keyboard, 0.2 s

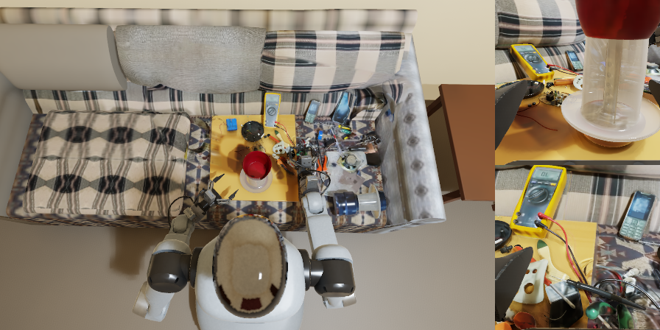R 234 1315 518, -10 27 96, 99 -3 11, 98. L -92 1302 349, 74 -8 67, 67 -2 -75, 98. Camera 1389, -1 95 31, 100 1 0

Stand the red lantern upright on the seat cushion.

L> d5 f4 s7 i1 e2 l1
